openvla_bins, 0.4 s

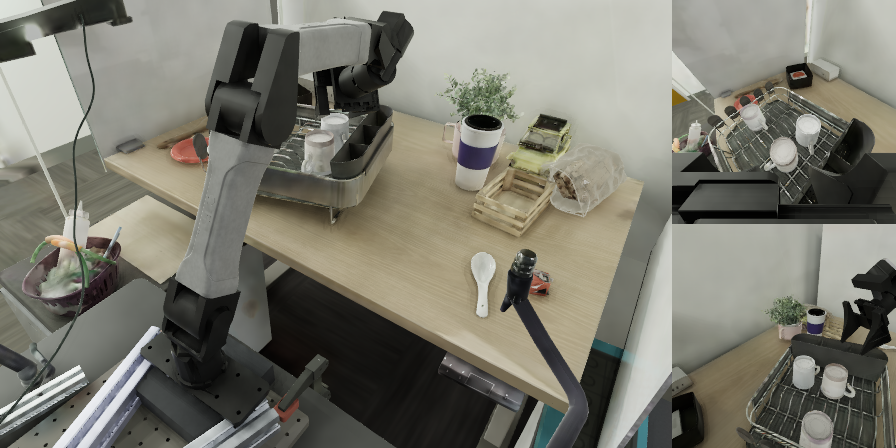R -2 -220 897, -43 -4 90, 89 -16 42, 74. Camera 784, 1 -79 -61

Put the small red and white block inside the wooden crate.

197 168 90 116 169 154 255
